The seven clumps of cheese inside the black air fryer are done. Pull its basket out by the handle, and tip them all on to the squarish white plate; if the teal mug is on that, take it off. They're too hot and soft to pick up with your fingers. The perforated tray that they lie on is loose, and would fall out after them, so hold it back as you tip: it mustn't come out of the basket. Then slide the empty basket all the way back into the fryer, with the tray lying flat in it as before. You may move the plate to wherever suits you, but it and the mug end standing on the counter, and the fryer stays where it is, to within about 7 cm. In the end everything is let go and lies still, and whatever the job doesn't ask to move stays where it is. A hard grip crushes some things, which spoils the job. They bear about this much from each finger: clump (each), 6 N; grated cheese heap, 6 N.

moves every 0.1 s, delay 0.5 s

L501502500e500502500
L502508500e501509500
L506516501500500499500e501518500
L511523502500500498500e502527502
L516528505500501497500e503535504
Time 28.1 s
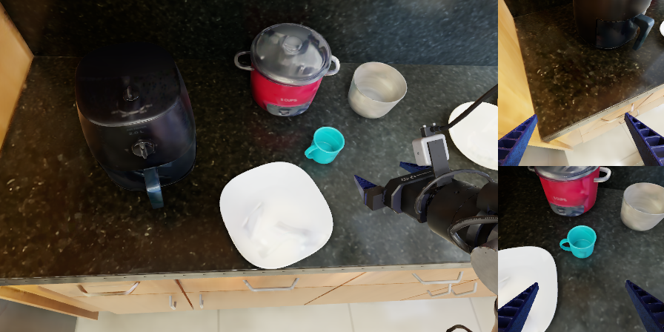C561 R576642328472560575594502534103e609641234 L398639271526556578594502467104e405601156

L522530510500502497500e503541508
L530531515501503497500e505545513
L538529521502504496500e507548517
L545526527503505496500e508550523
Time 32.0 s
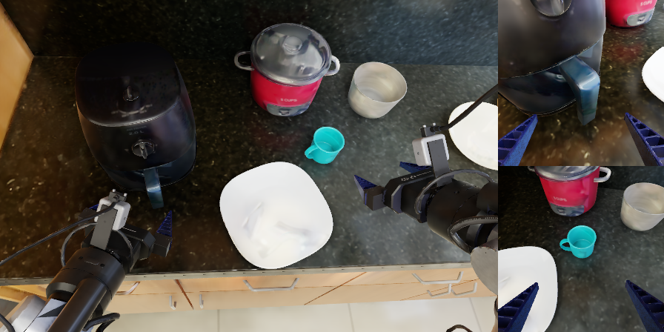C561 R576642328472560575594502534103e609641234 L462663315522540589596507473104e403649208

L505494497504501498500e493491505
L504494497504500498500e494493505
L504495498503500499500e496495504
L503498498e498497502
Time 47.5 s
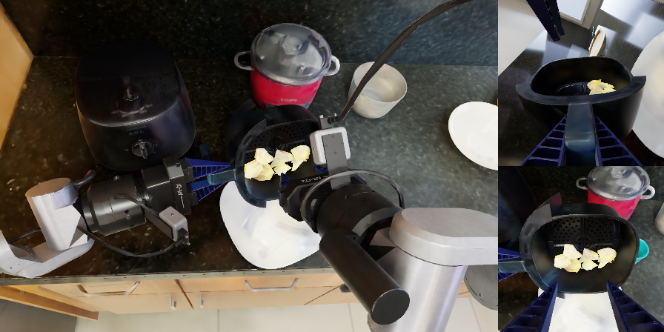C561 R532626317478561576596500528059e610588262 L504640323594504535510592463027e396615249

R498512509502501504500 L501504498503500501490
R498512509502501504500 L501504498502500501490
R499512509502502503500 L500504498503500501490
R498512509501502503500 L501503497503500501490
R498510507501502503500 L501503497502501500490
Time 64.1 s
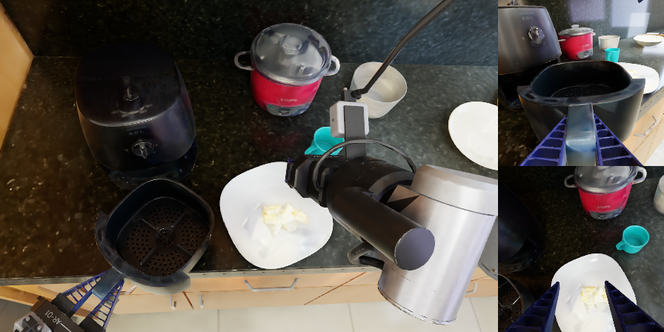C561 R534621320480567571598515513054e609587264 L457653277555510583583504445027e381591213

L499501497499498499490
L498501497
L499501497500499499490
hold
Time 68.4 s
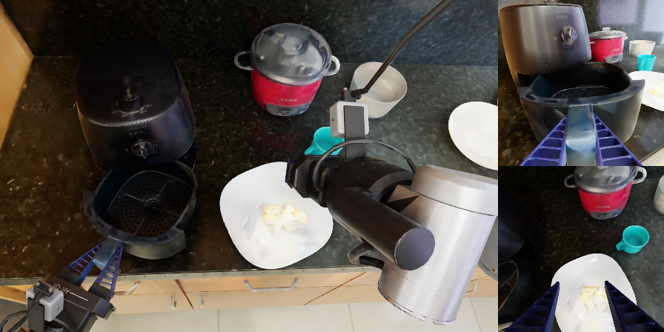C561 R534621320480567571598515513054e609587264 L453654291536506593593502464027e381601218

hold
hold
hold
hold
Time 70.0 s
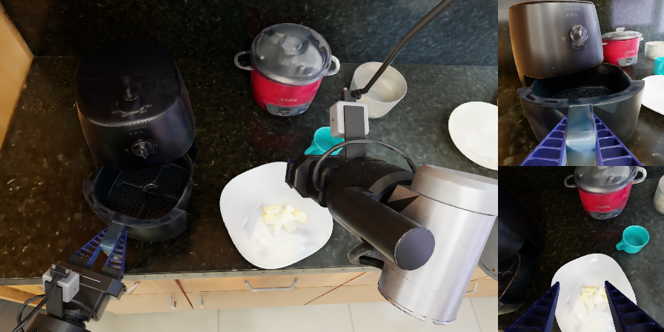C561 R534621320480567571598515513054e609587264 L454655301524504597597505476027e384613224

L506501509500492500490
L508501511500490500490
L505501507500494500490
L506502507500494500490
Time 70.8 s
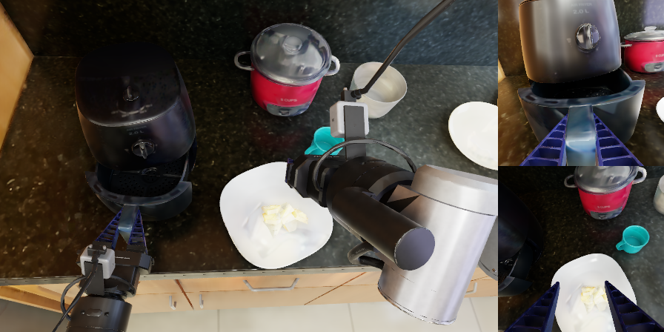C561 R534621320480567571598515513054e609587264 L458655309505503600600505495027e395632232

L508502511500490500490e532531493
L503503506500494499490
L501502508500496500490
L502502512500495501490e519515494
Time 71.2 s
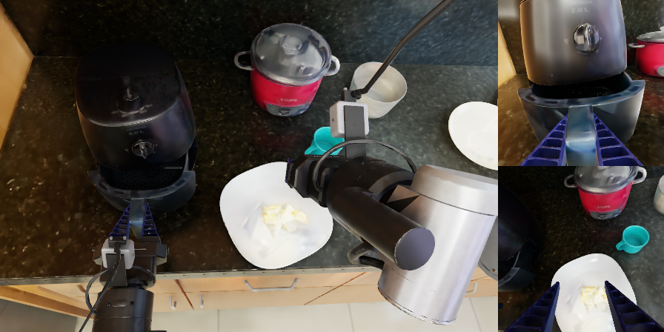C561 R534621320480567571598515513054e609587264 L461655312491503600599505509027e404643235

L503502514500494501490e524517492
L501504513499493500490
L501503509499496500490
L499502510500498500490
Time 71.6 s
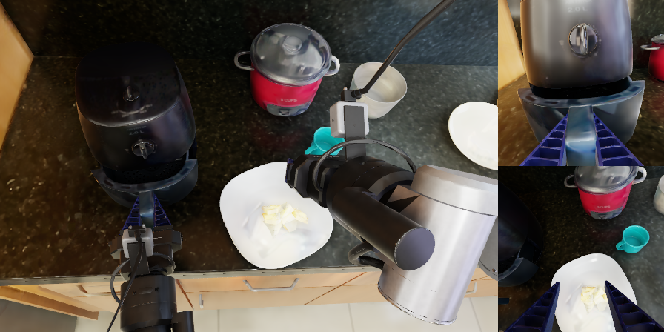C561 R534621320480567571598515513054e609587264 L463655317480502598598505520027e416652235

L498502512e508507493
L498502514500499501490e509507492
L499503507
L499502505
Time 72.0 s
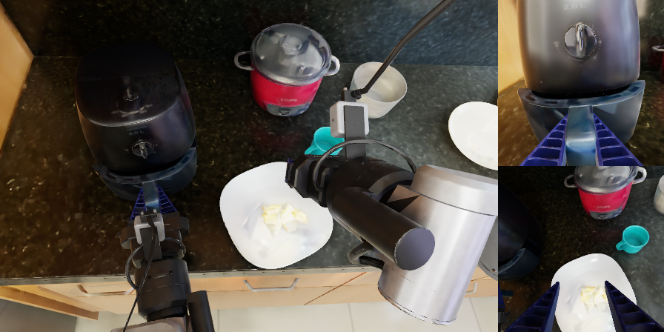C561 R534621320480567571598515513054e609587264 L464656322473502596596505527027e422656234

L500502507
L500502507
L500502505e502503496
L500502502e502503495
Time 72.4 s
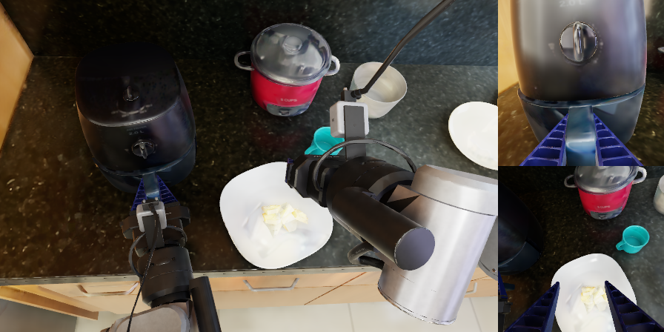C561 R534621320480567571598515513054e609587264 L463656326471502596595505529027e425657234

L501502500
L501502499499500500525
L501502499499500500525
L502502499500501500520
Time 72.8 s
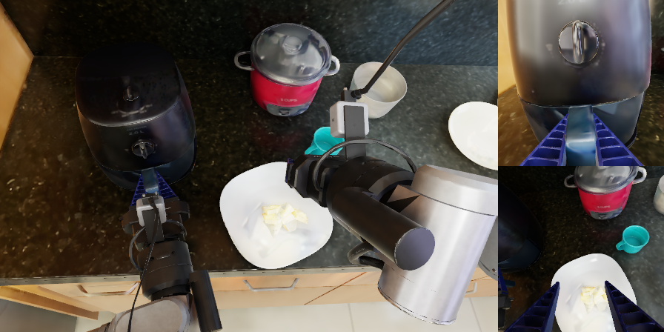C561 R534621320480567571598515513054e609587264 L462656329471502596595506529027e425657234

L502504499
L502504499
L501503499
L501502499
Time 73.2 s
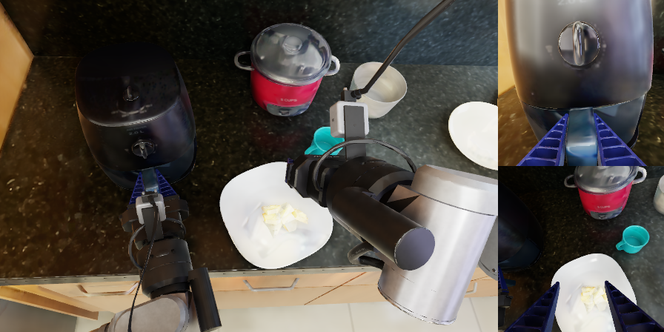C561 R534621320480567571598515513054e609587264 L462655329470502595595505530047e426658234

L502502494499501500506
L503501488499501500506
L504499486
L504498487501501500500
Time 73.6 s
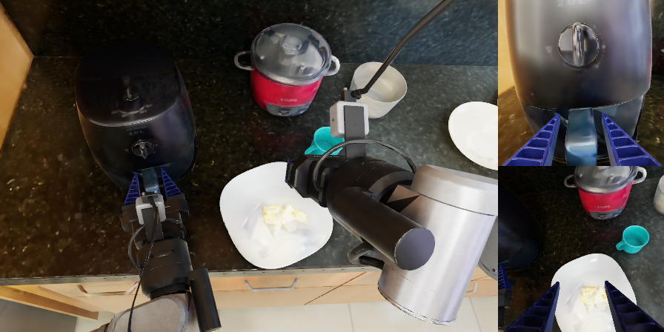C561 R534621320480567571598515513054e609587264 L462656329471501596596506529050e425658233

L504498488
L503499488500501500500e500505487
L503499489e501505486
L502499491500501499500
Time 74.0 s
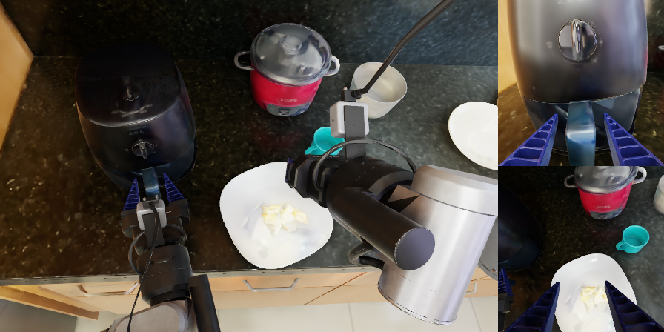C561 R534621320480567571598515513054e609587264 L463656325472502596596506528055e425658231

L502498492
L501499495
L501498496500502500500
L501497495
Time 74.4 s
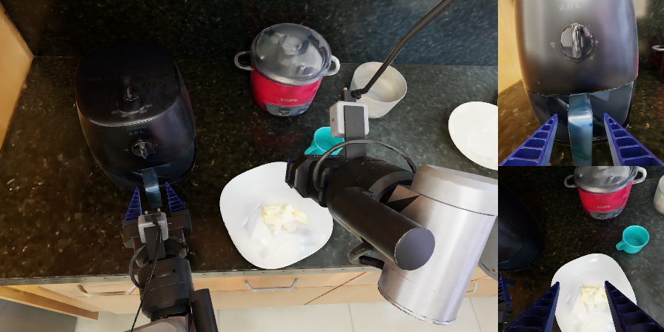C561 R534621320480567571598515513054e609587264 L465656320473502596596506527055e425660228

L502497494500503500500e497501490
L501497495e497501490
L499497496500501500500
L500496497501502500500
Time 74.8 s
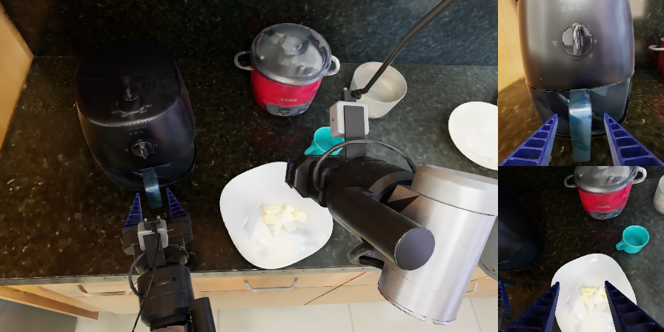C561 R534621320480567571598515513054e609587264 L466655318475502597597506525055e425660225

L500497496
L500498496
L501497497500501500500
L500497497500502500500
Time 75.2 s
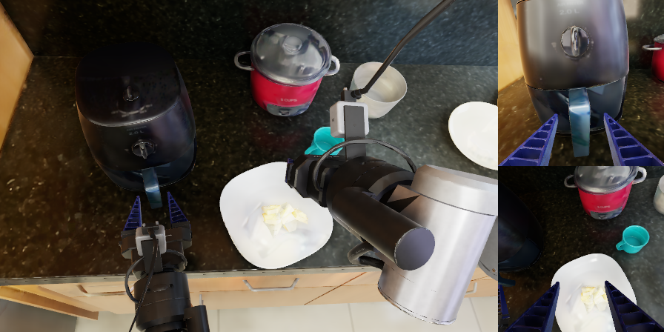C561 R534621320480567571598515513054e609587264 L466654316478503597597506522055e424660223

L500498497
L501495497500502500500
L501492497
L501494499
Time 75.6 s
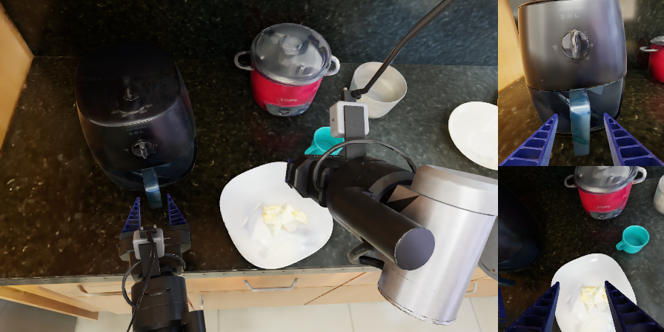C561 R534621320480567571598515513054e609587264 L467653314480502598598506520055e422660222

L500498500
hold
hold
hold
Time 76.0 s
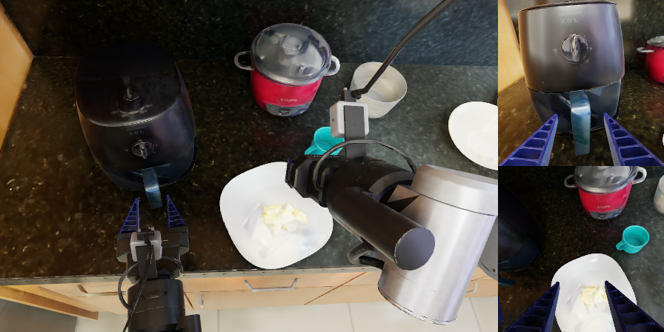C561 R534621320480567571598515513054e609587264 L467652313482502598598506518055e421659222

hold
hold
hold
hold
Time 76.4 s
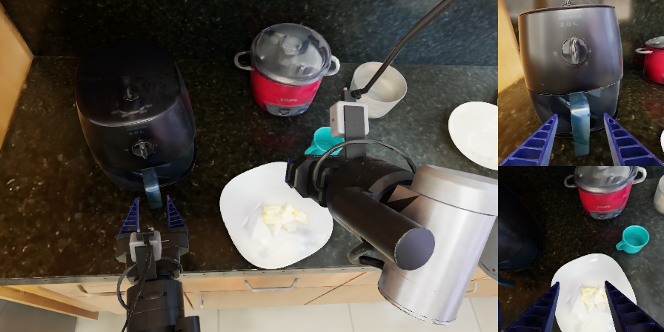C561 R534621320480567571598515513054e609587264 L467651313482502598598506518055e421659222

hold
hold
hold
hold
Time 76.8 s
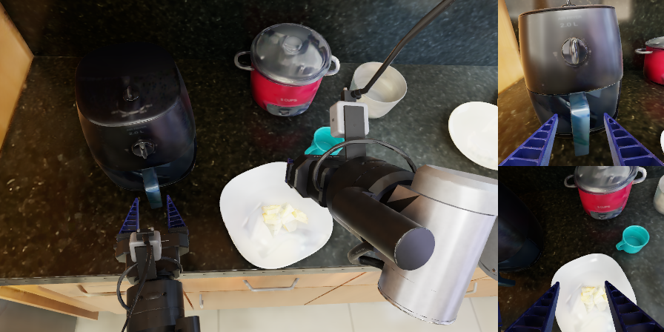C561 R534621320480567571598515513054e609587264 L467651313482502598598506518055e421659222

hold
hold
hold
hold
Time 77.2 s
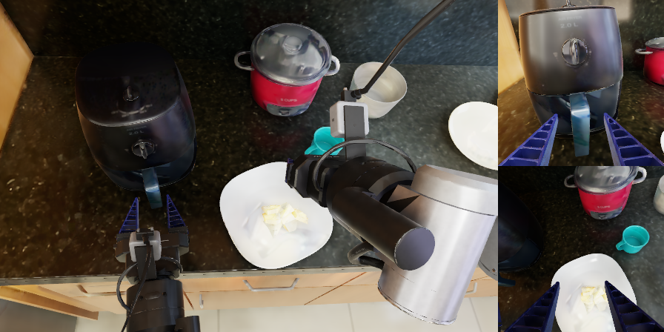C561 R534621320480567571598515513054e609587264 L467651313482502598598506518055e421659222

done
